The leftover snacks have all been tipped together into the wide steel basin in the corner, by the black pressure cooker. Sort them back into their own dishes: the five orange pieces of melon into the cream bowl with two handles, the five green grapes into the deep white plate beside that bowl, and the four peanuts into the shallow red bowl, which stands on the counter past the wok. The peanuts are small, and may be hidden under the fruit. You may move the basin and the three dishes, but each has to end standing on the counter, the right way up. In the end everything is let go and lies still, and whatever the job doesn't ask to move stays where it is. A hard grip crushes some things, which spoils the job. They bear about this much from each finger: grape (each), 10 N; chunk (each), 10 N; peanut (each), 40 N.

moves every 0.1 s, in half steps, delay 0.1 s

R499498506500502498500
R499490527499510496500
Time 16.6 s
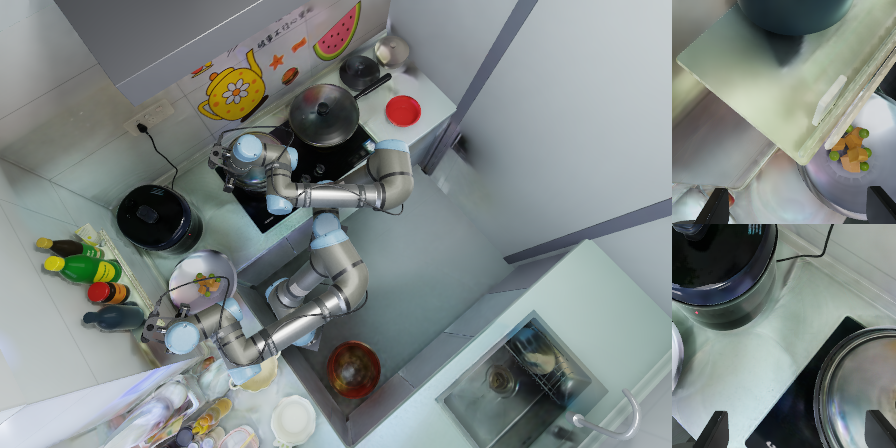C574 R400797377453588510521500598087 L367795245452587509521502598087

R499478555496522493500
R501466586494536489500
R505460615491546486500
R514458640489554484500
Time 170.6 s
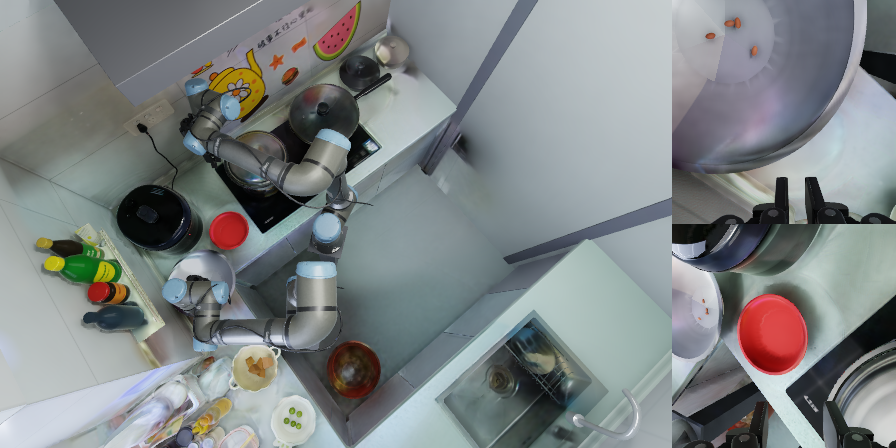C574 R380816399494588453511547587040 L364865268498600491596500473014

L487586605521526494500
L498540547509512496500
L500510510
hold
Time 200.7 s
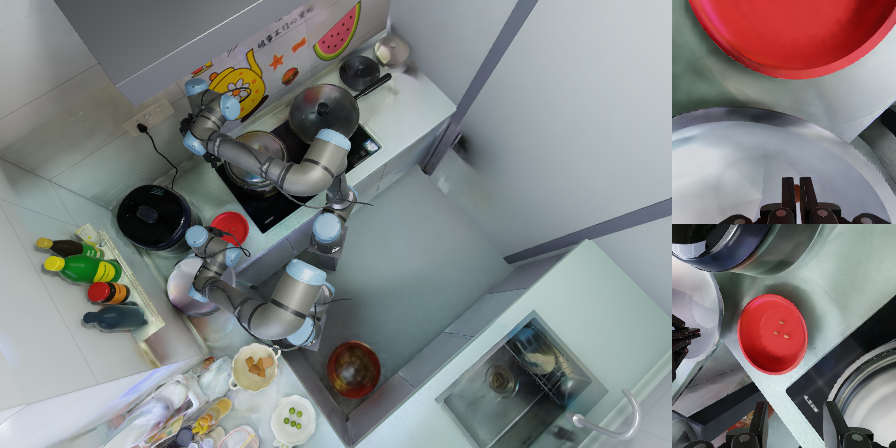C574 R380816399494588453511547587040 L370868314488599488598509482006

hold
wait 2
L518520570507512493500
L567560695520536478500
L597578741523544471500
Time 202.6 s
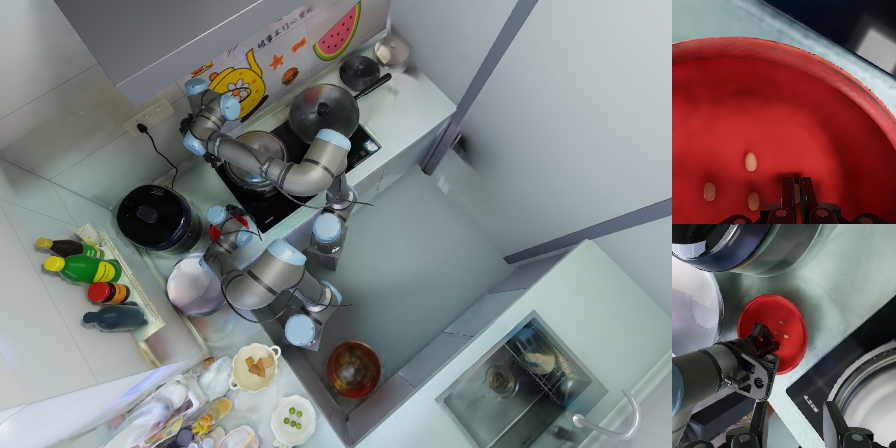C574 R380816399494588453511547587040 L382897347500600500593500462006

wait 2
L500500500500500500507
L500500500500500500507
L500500500500500500507
hold
L500466500
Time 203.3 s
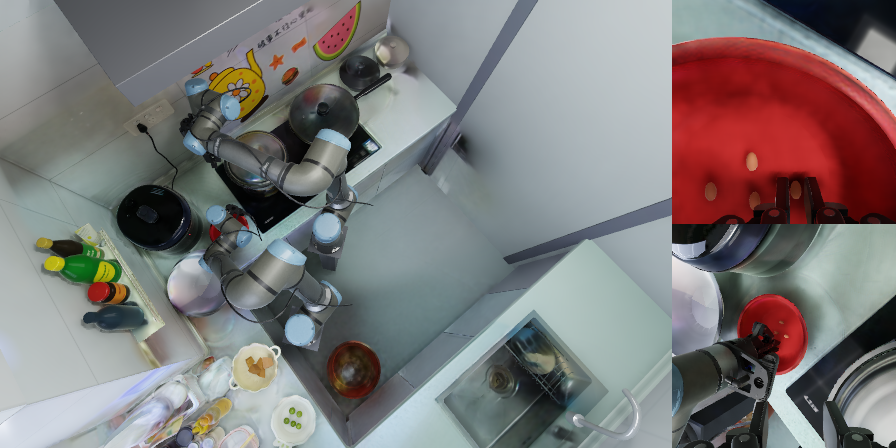C574 R380816399494588453511547587040 L382897347500600500593500462013

L500430500
L498402500
L498404500
L500404500
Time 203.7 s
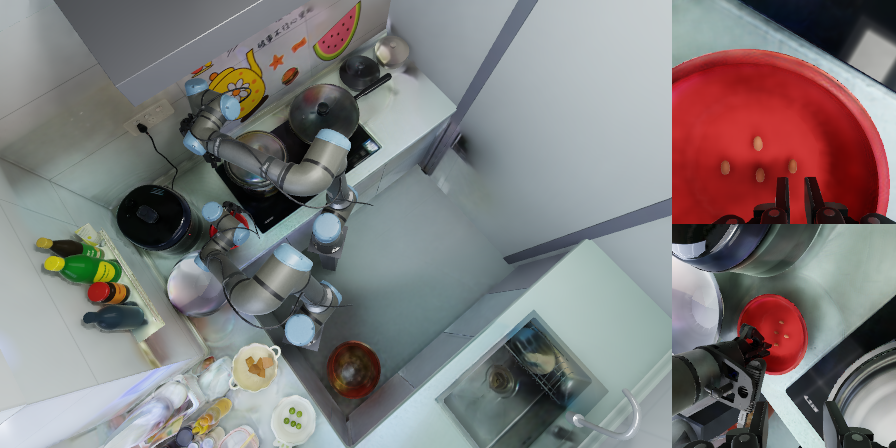C574 R380816399494588453511547587040 L382883347500600500593500462013

L500404498
L500440498
L498474500
hold
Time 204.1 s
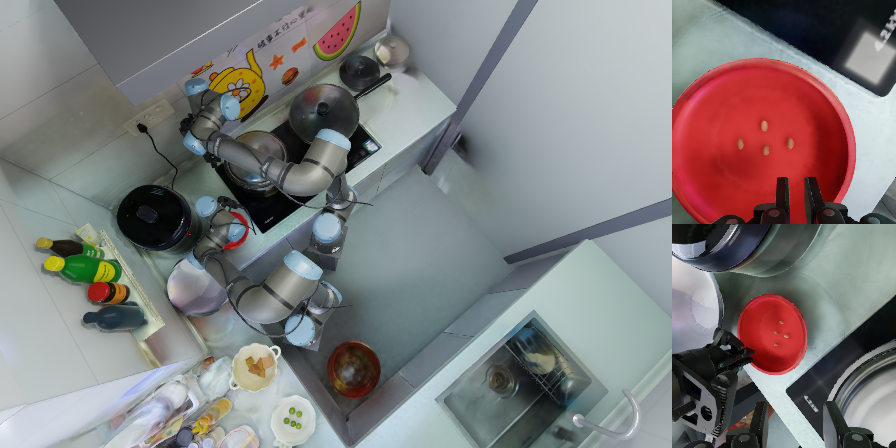C574 R380816399494588453511547587040 L382871346500600500593500462013

hold
hold
hold
hold
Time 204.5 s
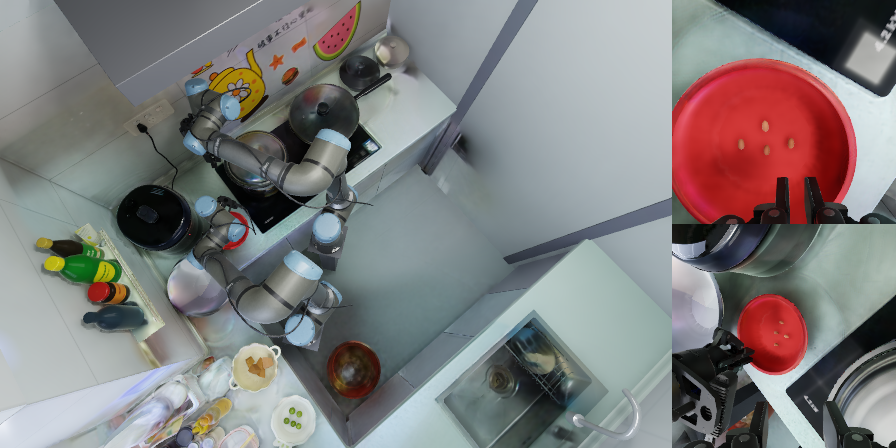C574 R380816399494588453511547587040 L382871347500600500593500462013

hold
hold
hold
hold
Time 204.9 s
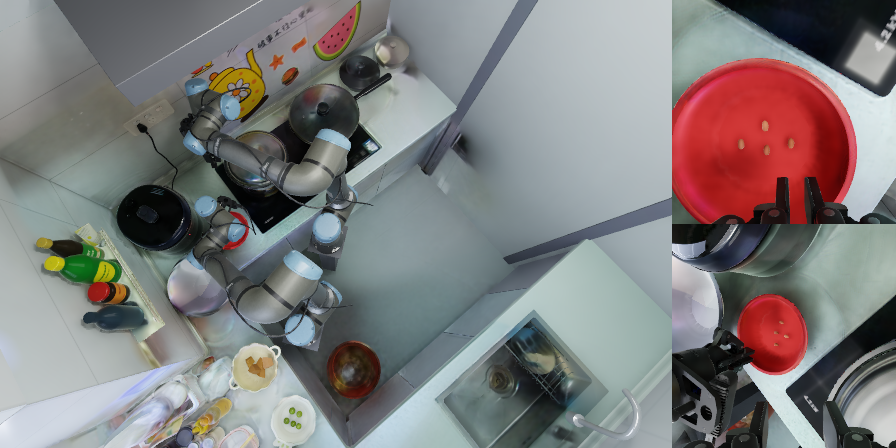C574 R380816399494588453511547587040 L382871347500600500593500462013

hold
hold
hold
hold
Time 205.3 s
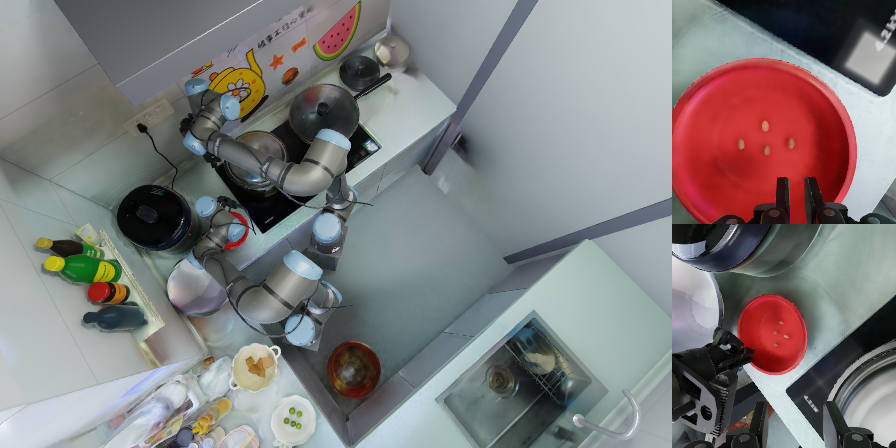C574 R380816399494588453511547587040 L381871347500600500593500462013

done
